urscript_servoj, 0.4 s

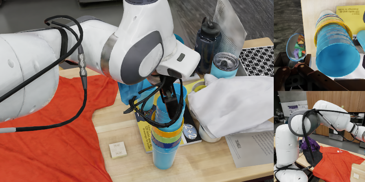R joints -5 11 -48 -110 -1 128 42, 514 374 300, 21 -3 -98, 9 100 -1, 88. Camera 284 -121 983, 18 62 -76, 96 -28 0
servoj([-0.0945, 0.1886, -0.8452, -1.9211, -0.0098, 2.2374, 0.7414])
rq_move(1)

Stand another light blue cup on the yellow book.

servoj([-0.0930, 0.1833, -0.8471, -1.9216, -0.0094, 2.2269, 0.7421])
rq_move(0)
